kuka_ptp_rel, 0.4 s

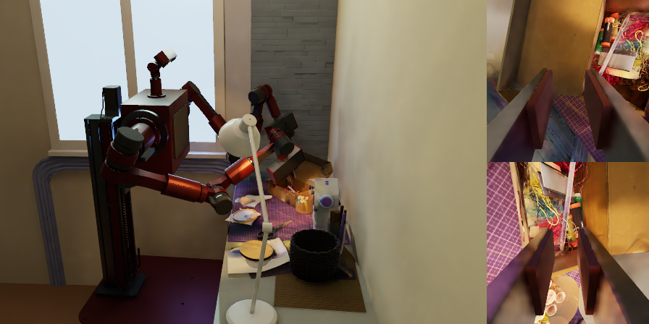R joints 153 -116 -96 -59 15 97 -100, 539 99 116, 25 50 -83, 70 50 51, 16. L joints -132 -103 120 -118 -2 138 3, 529 267 197, 41 -7 -91, -57 -80 -20, 23. Camera 526 -1711 852, -10 93 -34, 99 11 0

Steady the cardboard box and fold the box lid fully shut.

R: PTP_REL {A1 0.27, A2 0.06, A3 0.23, A4 -0.30, A5 -0.04, A6 0.34, A7 -0.02}
R: GRIP(6.8)
L: GRIP(21.3)
